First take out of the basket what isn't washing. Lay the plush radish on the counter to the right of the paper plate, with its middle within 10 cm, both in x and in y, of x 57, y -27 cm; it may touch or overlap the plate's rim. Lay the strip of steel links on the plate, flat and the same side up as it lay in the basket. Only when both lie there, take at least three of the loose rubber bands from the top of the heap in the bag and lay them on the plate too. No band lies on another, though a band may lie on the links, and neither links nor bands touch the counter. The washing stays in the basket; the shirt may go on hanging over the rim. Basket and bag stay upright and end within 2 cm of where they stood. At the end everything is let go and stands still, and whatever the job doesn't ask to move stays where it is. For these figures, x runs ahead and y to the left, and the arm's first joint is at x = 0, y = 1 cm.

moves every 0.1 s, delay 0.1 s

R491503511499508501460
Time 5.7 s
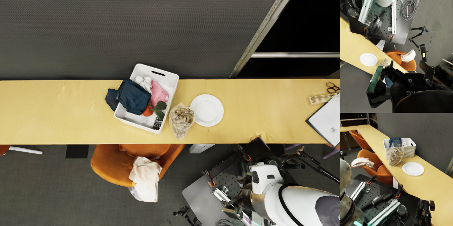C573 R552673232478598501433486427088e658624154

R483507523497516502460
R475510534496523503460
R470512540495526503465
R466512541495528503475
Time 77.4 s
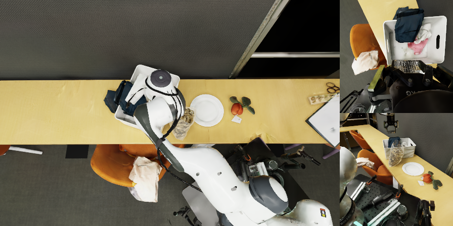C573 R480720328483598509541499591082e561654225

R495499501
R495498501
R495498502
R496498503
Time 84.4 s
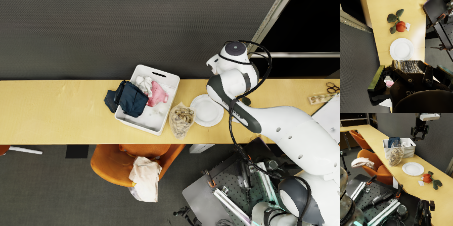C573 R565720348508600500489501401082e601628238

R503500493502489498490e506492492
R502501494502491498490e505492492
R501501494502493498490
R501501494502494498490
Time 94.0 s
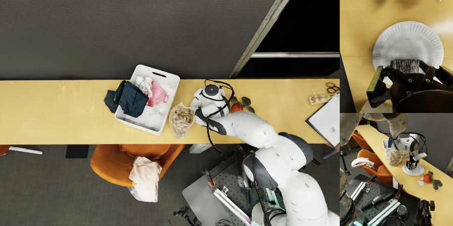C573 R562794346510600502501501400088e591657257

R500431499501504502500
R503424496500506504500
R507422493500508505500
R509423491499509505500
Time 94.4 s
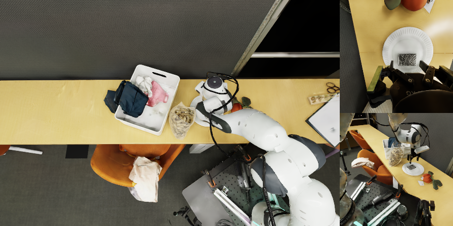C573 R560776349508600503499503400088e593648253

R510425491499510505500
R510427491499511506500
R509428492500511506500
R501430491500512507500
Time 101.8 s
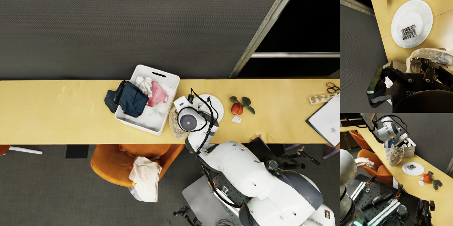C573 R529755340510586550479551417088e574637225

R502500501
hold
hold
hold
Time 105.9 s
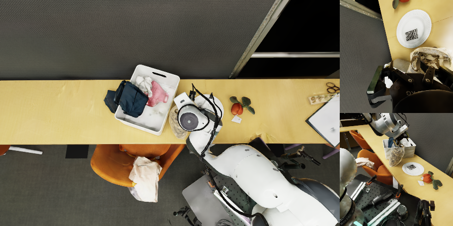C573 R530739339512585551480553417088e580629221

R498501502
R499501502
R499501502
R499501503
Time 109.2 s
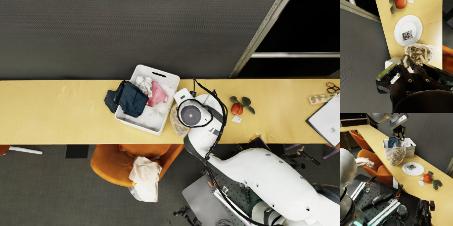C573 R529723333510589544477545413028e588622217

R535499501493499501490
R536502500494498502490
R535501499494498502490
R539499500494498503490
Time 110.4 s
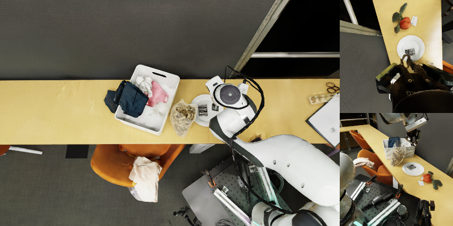C573 R563728341511594533476535409028e600618221

R516527492496499504490
R510532492497499503490
R504536491497499503490
R502544489497498503490
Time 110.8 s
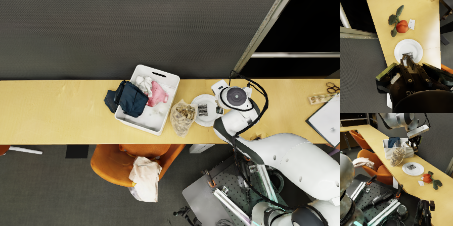C573 R570736338510595529475531408028e601619223

R501537491498498503490
R502539492498499503490
R501540493498499503490
R501544492497499503490
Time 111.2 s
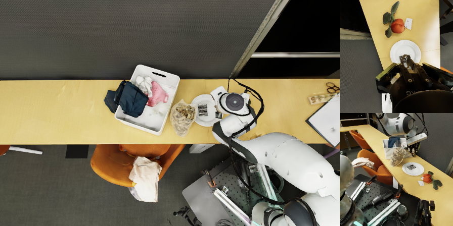C573 R571748335509596527475528407028e598622226

R501536494498499502490
R500538496
R498540497
R496540497
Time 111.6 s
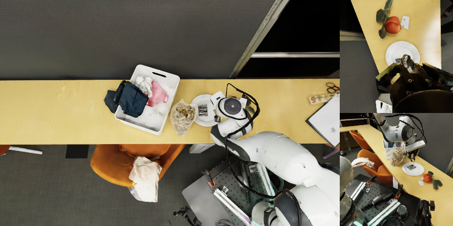C573 R571760333508597525475526407028e594626230

R496544498
R496545500
R496542502
R497529504
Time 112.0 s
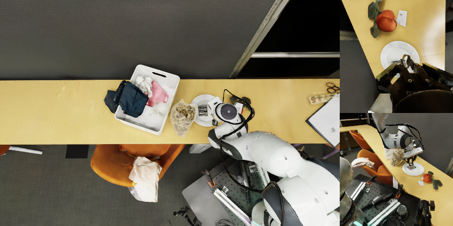C573 R571773331508597524475526407028e590631235

R496523506
R496519507
R496518507
R496517506
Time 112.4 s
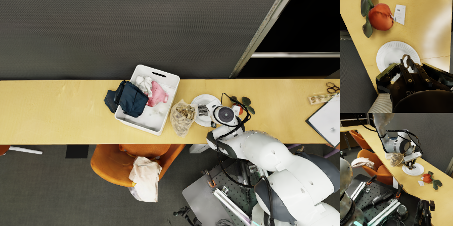C573 R571780330508597524475526407028e587636239

R497516506
R497511506
R497509506
R497508506
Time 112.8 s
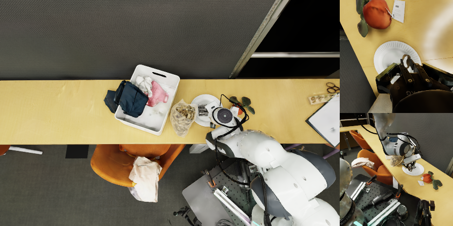C573 R571785330508597524475526406028e586639241

R497509506
R497510505
R498510505
R498510505
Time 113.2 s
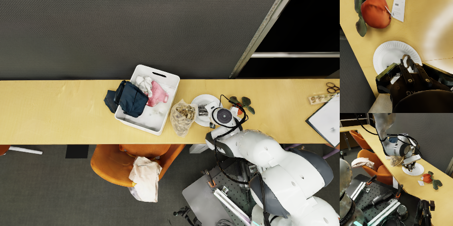C573 R570786330508597524475526407028e586640242

R498510505
R498510505
R498510505
R498510505
R498510505
R498510505
R498510505
R499505502500499501540
R500500500500499501540
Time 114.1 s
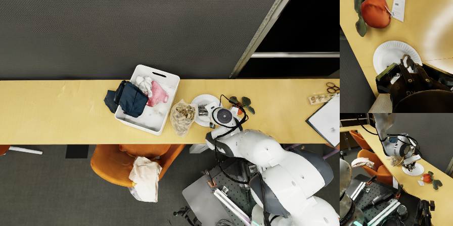C573 R570786330508597524475526407028e586640242

R498480497500500501540
R497460495500500501540
R497445494499507503540
R499437491498514504532
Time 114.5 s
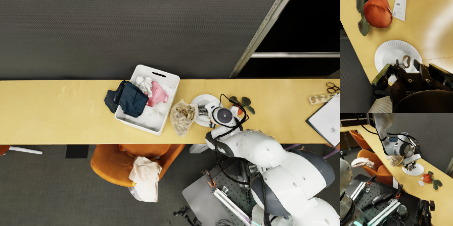C573 R570783331507596525475526407061e587638240

R501434489496521506523
R503436488495525507512
R504440490495527507500
R505443492495528507500
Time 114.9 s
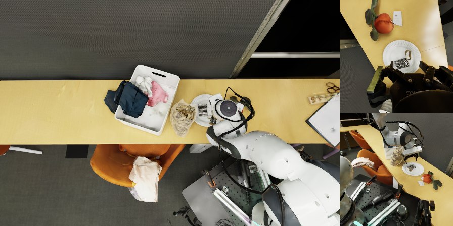C573 R570768332508597523461524411088e590630233

R503445494495528508500
R501445496495529508500
R498447497495529508500
R495448497495529508500
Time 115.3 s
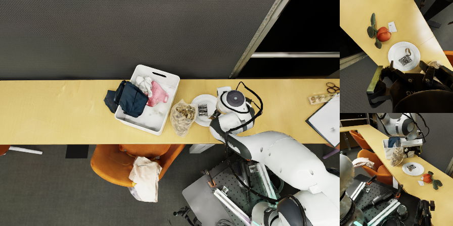C573 R572750332507598517434518427088e596623227

R490452495495528508500
R487456494495528508500
R482461493495528508500
R478465492495528508500
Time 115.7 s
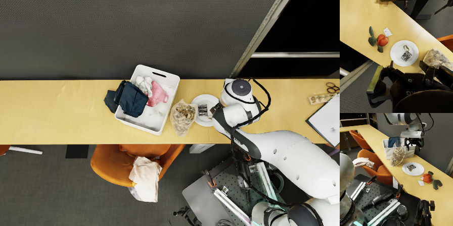C573 R571737333505599513415511448088e600619223

R473471491495528508500
R469475489495528508500
R465480488495529508500
R461484486495529508500
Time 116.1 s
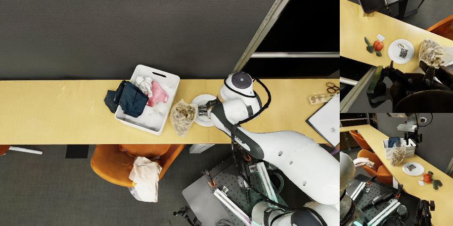C573 R564729331501600509404504473088e600618221

R457487485495528508500
R453491484495528508500
R451495484495528507500
R449498485495527507500
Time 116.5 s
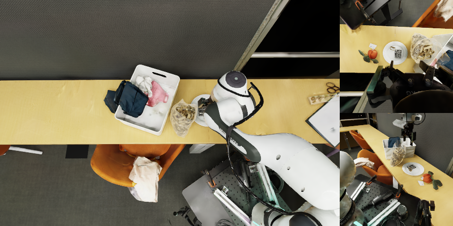C573 R553726328496600506400496501088e598618220

R460500489496520505500
R465510491496518504500
R469519492496517504500
R477528495497513503500
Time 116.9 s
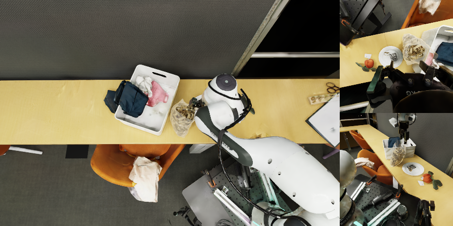C573 R542727324492600505403491522088e595620219

R484532498498508503500
R489531501499505502500
R492522502500503502500
R494518501
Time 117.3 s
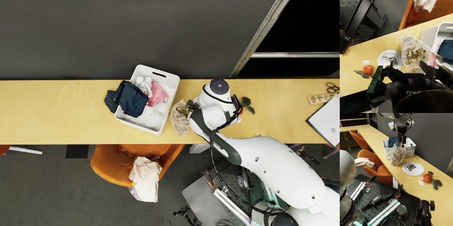C573 R538736323492600503405491529088e590623221

R494514501
R494513500499501503500
R495512499499501503500
R495512499
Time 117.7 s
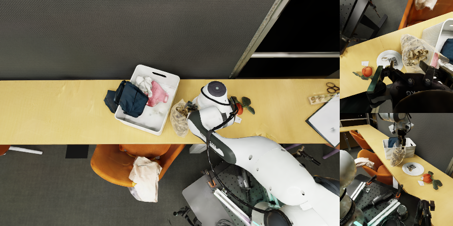C573 R538740323492600503405492531088e588625222

R495511500
R495511500
R496511499
R496508499
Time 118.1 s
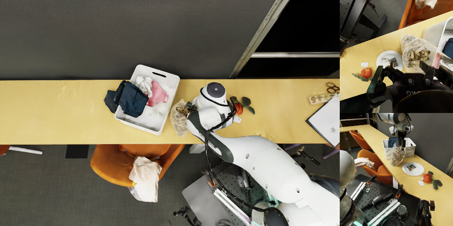C573 R538743323492600503405492532088e587626223

R496505499500499503500
R496503499500499503500
R495501499500499503500
R495501499500499503500
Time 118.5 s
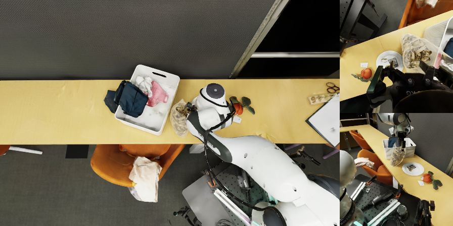C573 R538744323493600504406492532088e586626223

R495501499500499503500
R497501499
hold
hold
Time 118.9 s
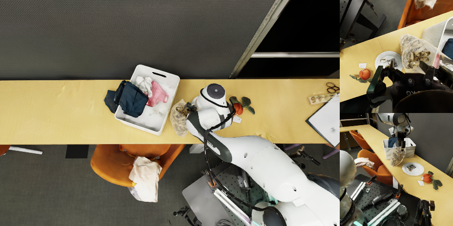C573 R537745323491599504406490531088e586626223

hold
hold
hold
R500498501500500501460
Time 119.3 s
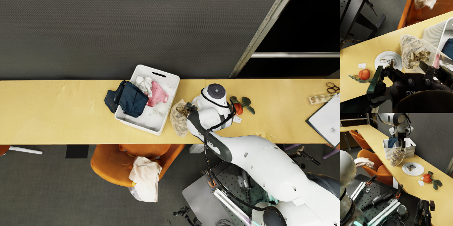C573 R537745323490599504406489531088e586626224

R500497503500501502460
R500497503500501502460
R500498502499501501460
R500498501499500501460
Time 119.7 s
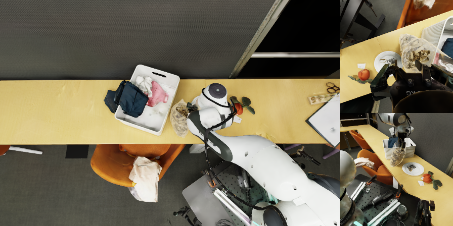C573 R537745324489599504406488532060e587626224

R499498500499500501460
R499497500500500500460
R499497500500500500466
R499497500500500500477
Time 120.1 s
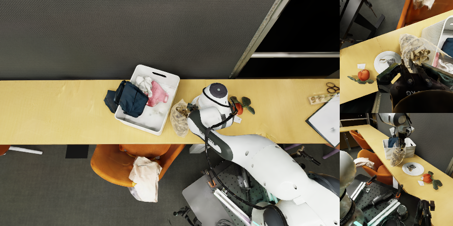C573 R537745324488599503406488532018e587626224

R499497500500500500488
R497497495500500500495
R496497491
R496497491
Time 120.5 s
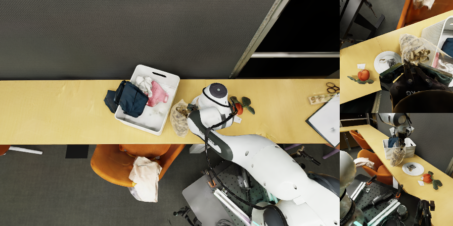C573 R537745324488599503406488532004e587626224

R495497488
R496497486500502500497
R496497485
R497497484
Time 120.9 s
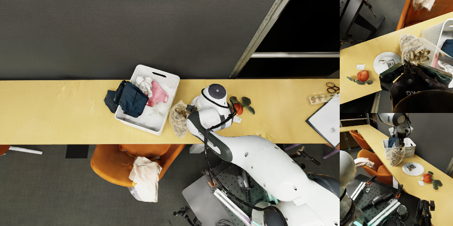C573 R536745322488599503406488531003e587626223

R497497484
R497497485
R499497487
R500497490
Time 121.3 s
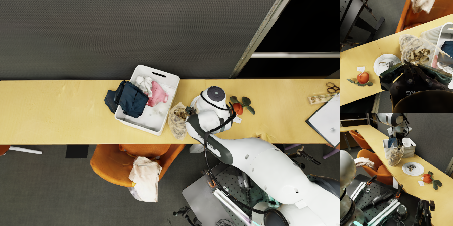C573 R534745319487599502406487532003e587625222

R501497493
R502497495
R502497495
R502497496
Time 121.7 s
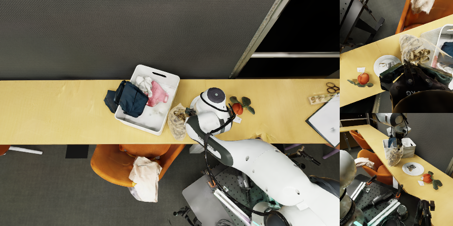C573 R534745318487599502406487532003e587625221

R502497497
R502497499
R502498502
R502498503
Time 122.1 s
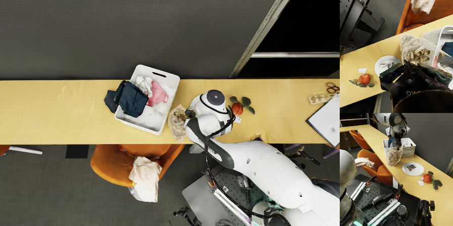C573 R534745316488599503406488533003e588624220

R501498504
R500498503
R498498502
R498499501
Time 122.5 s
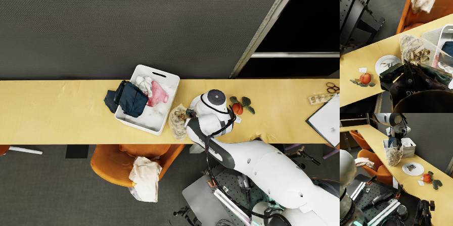C573 R535744317488599503407488533003e588624220

R498499501
R498499501
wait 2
R499500501500500500540
R499500501500500500540
R500501501500500500540
R502504499499500499540
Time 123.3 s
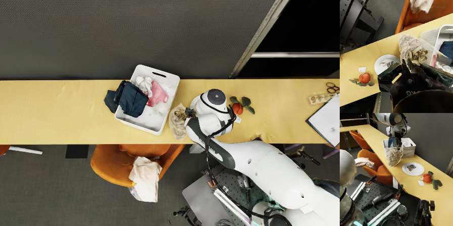C573 R534743318487599504407487533020e588623220

R504507498499500499540
R504508497499500498540
R504508497499500498540
R503507498499500499534
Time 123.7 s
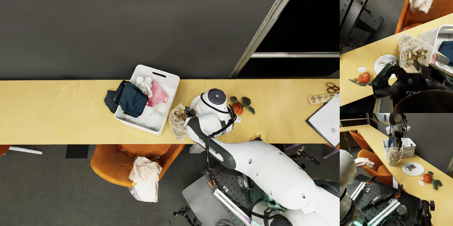C573 R534743318487599504407486533059e589623220

R502505499499500499524
R500503500499500499514
hold
hold
